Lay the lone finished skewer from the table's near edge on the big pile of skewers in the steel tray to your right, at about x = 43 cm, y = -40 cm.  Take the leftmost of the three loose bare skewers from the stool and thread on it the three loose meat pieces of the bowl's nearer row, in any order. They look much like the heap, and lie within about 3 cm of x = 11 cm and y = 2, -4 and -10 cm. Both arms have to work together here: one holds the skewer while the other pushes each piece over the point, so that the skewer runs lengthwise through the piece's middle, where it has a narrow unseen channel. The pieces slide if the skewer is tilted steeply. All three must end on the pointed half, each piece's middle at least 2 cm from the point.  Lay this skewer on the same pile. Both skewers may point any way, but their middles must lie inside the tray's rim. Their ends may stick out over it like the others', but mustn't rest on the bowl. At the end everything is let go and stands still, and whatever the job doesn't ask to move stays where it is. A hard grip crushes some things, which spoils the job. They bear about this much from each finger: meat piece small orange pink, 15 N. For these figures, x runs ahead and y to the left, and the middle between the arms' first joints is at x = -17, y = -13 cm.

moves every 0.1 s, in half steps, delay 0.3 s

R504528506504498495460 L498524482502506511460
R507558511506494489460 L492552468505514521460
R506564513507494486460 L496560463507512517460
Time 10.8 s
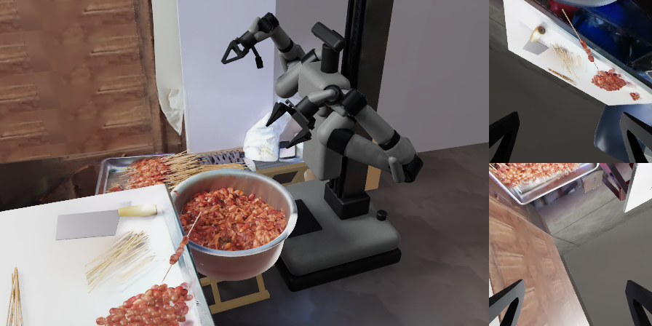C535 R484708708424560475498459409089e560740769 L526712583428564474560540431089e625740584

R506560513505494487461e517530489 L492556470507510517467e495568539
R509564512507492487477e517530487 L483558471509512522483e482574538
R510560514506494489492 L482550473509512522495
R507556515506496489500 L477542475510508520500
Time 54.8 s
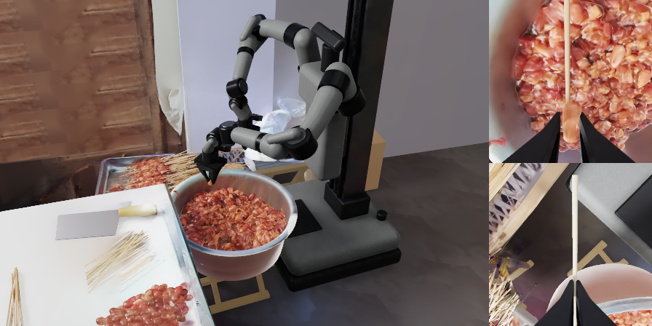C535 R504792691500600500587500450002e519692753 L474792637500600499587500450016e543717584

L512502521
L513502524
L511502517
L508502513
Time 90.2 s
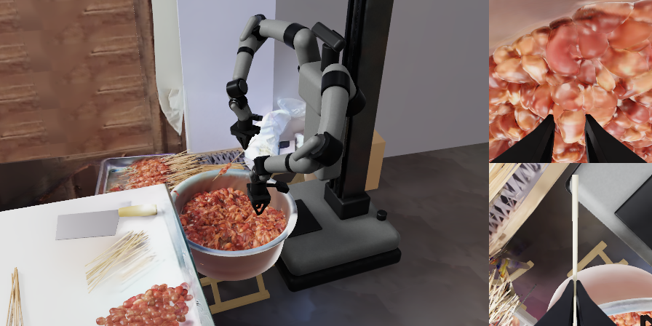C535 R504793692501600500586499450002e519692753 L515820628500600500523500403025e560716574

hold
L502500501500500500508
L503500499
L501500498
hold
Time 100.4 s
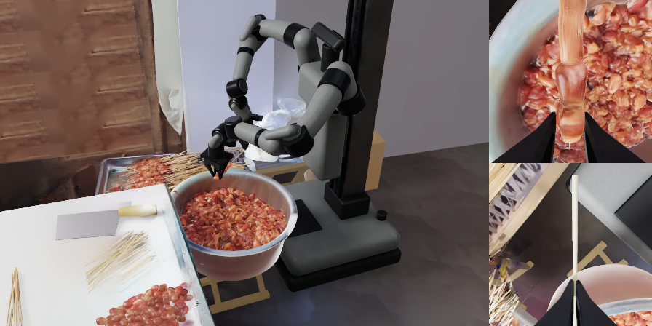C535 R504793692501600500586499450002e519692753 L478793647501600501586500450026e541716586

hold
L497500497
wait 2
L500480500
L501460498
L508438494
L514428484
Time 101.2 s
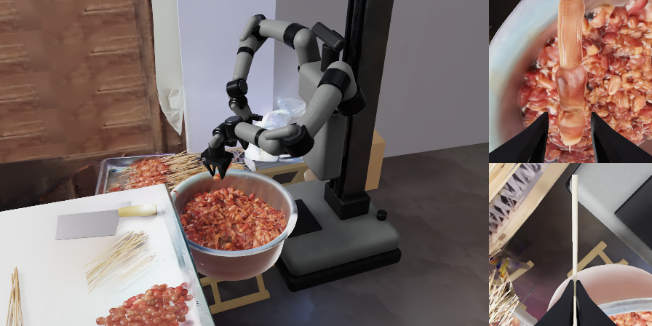C535 R504793692501600500586499450002e519692753 L479793647501600501586500449037e541715586

L510454482
R471500511503504503498 L521470478
R442500520506508506498 L536472475
R427498527506510508498 L543466466
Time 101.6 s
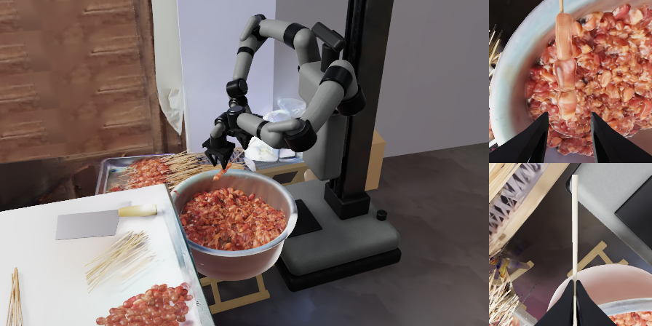C535 R504793692501600500586499450002e519692753 L481782648500600502585501448037e543710584

R436498526506508506498 L542474464
R437500529507508505498 L544480465e543460479
R435502528506506506498 L543484466e543462481
R436502526506506506498 L520488479
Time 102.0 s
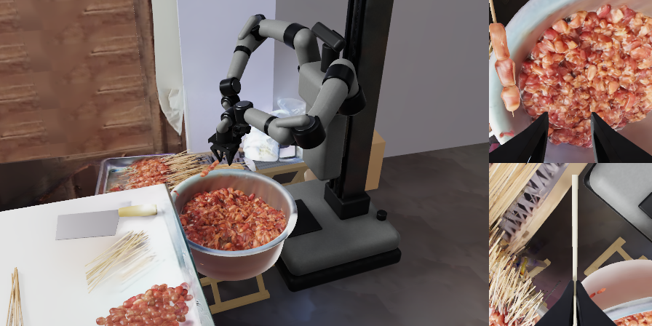C535 R493792696495600503583506444002e518692752 L487775644500600502585501448037e549704580

R440504528507508505498 L503496491
R438502525505508504498
R439506523505508504498
R438510525507508505498
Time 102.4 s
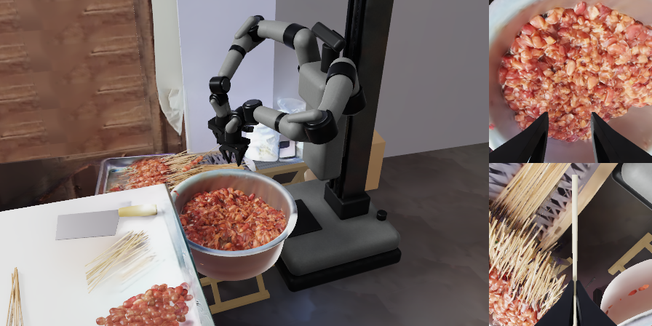C535 R478792701489599508579514440002e516692751 L494773638501600501586499449037e556699576

R441514524508508503498
R442522520506510502498
R443530518506512502498 Le498488506
R445534517506512502498 Le498488506
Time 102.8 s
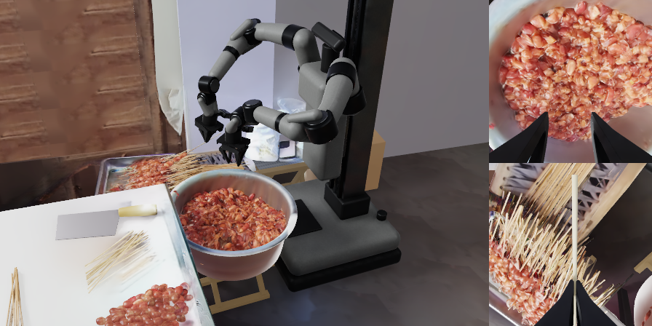C535 R464793707484598512574520435002e512695748 L494773638501600501586500450037e556699576

R451542513506512502498
R455550508504512501498
R458558506506514502498
R458560506506514502498
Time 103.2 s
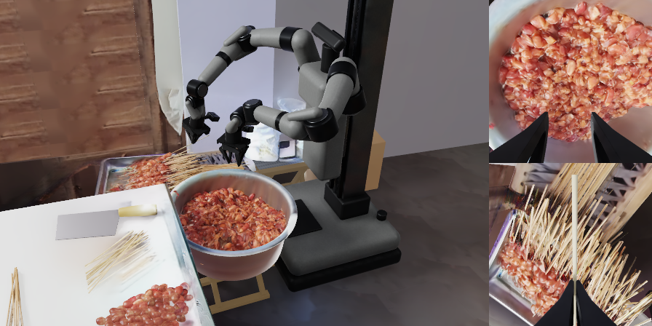C535 R450797711481597518566526430002e507701744 L494773638501600501586500450037e556697577

R461556503504512501498
R468550500502510501498
R485536495
R493532491500502500498
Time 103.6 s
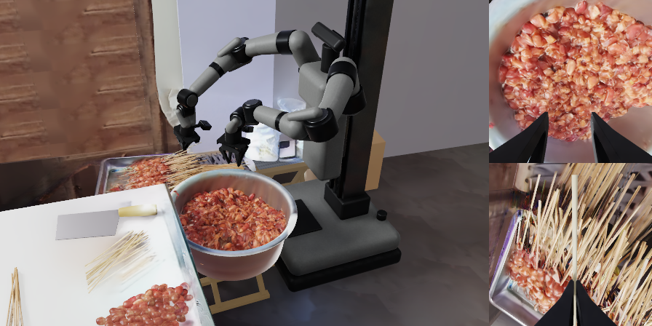C535 R440807714481595523558530424002e502709737 L494773638501600501587500450037e556697577

R494530494
R494530498500502500498
R499526497
R499520496
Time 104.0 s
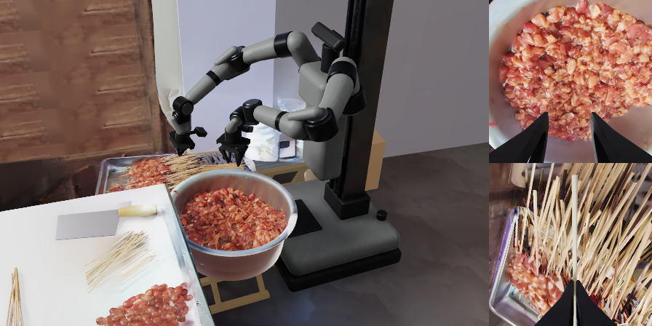C535 R436814714481595526555532423002e499715732 L493773638500600501587500450037e556697577

R502518494
R502518494
R504520495
R503520497
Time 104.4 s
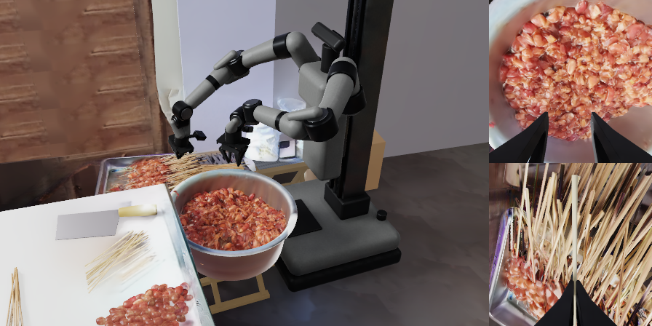C535 R435818714481595526554532422002e499719730 L494773638500600501587500450037e556697577

R504514495
R501506496
R501502496
R501502496
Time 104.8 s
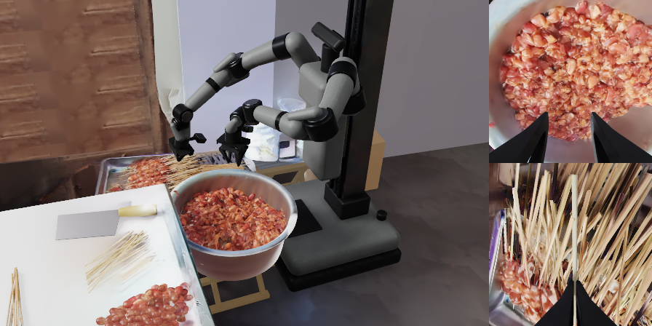C535 R435821714481595526554532422002e499720729 L494773638500600501587500450037e556697577

R501504496
R501502496
R503502497
hold
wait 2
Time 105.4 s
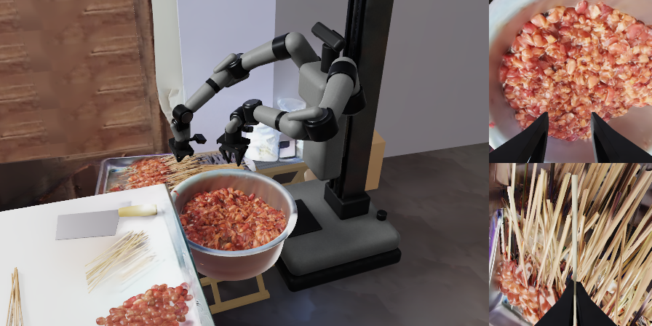C535 R435821714481595526554532422002e498721729 L494773638500600501587500450037e556697577

hold
hold
R499500502500502500516
R499500502500502500516
R500500500500500500513
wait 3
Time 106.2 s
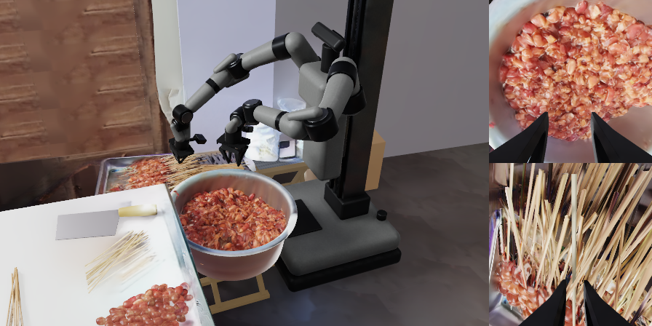C535 R435821714481595525554531422016e499721729 L494773638500600501587500450037e556697577

hold
R500498500
R500494500
R500474500
R501454498
R506424508
R514412520
R531402528
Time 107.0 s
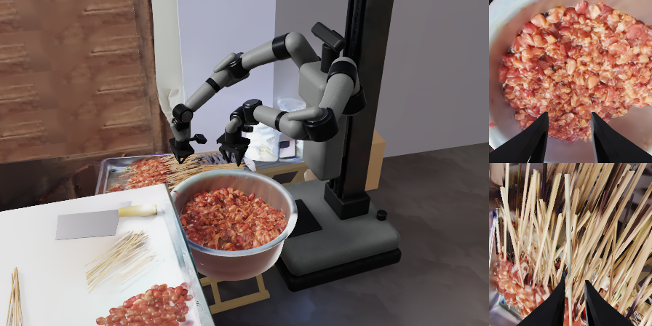C535 R436819712482596524554530421017e499719730 L494773638500600501587500450037e556697577

R540398531
R525434526
R503474520
R502500511
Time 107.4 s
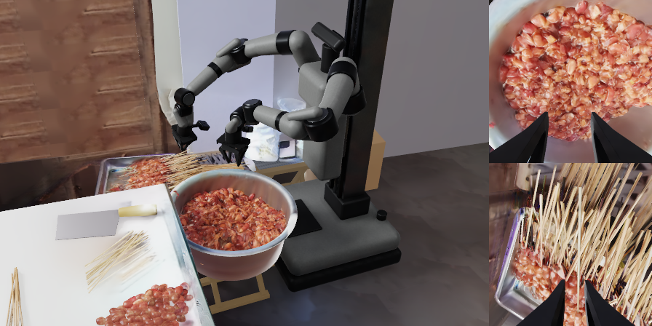C535 R441802713482596523554529421017e502708737 L494773638500600501587500450037e556697577

R504504508
R502502505
R502502505
R502502505
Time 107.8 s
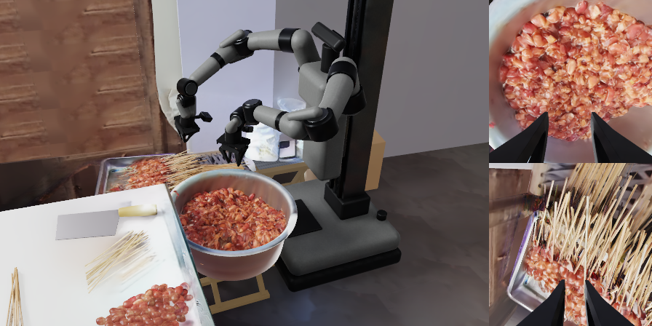C535 R442796715481595524554530421017e505702741 L494773638500600501587500450037e556697577

R501502503
R501500503
hold
hold
hold
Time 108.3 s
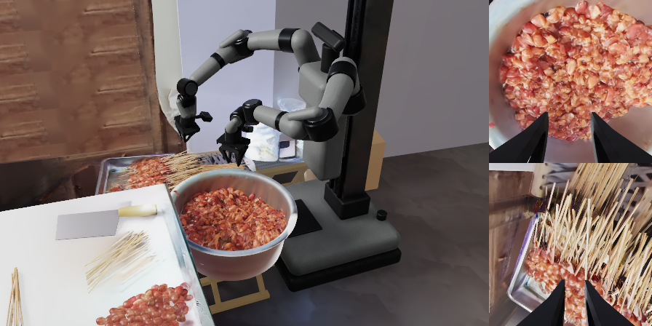C535 R442796716481595525554531421017e505702741 L494773638500600501587500450037e556697577

hold
hold
hold
hold
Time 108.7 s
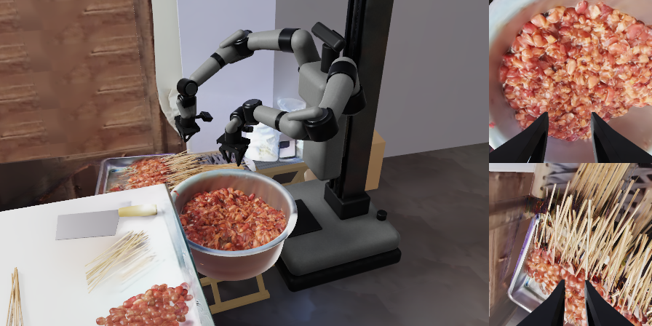C535 R442796716482595525554531422017e505702741 L494773638500600501587500450037e556697577

hold
hold
hold
hold
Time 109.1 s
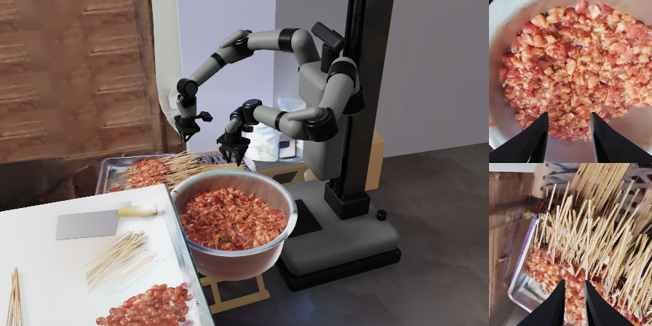C535 R442796716482595525554531422017e505702741 L494773638500600501587500450037e556697577

hold
hold
hold
hold
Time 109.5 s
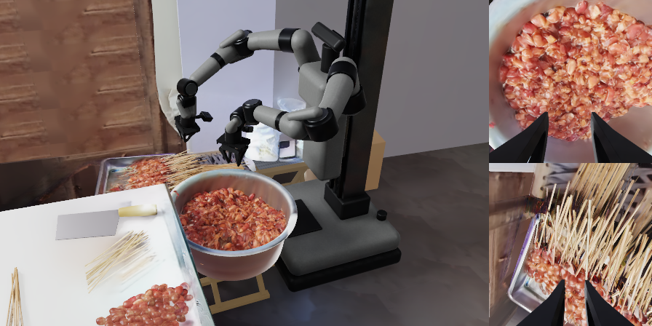C535 R442796716482595525554531422017e505702741 L494773638500600501587500450037e556697577

done
